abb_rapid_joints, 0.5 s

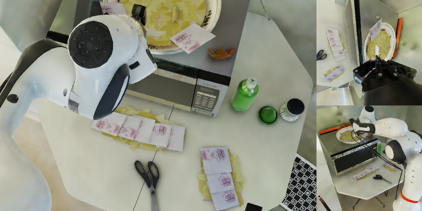R joints -4 13 4 -96 4 144 81, 772 12 468, 58 7 -81, 81 8 58, 2. Camera 372 -212 1218, 31 14 -94, 38 -92 -2
MoveAbsJ [-3.5,13.2,4.0,-95.9,3.9,144.4,81.3], vmax, fine, tool0;
g_MoveTo 1.9;

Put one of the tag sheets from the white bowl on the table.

MoveAbsJ [-5.3,8.6,4.7,-100.7,10.6,143.6,76.1], vmax, fine, tool0;
g_MoveTo 0.1;
